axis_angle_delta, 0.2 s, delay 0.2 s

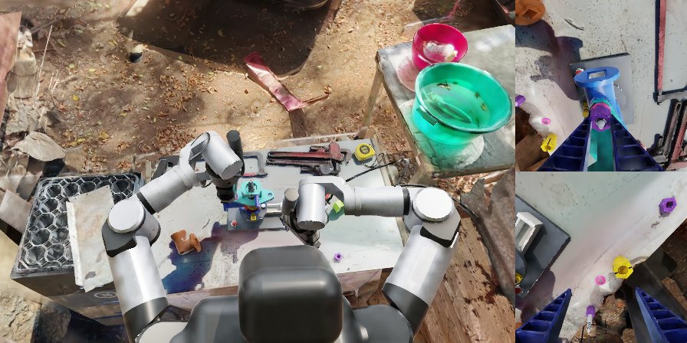R 290 -110 154, 0 -1 -100, -76 -65 0, 77. L 441 88 190, 2 0 -100, 99 -16 2, 24. Camera 18 17 1204, 44 -1 -90, -6 -100 -2

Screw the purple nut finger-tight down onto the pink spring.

right position: 0.0 0.0 0.0; gripper: 7.7
left position: -0.1 0.0 -0.1; rotation: 0.03 0.01 -1.00 26.8; gripper: 1.2
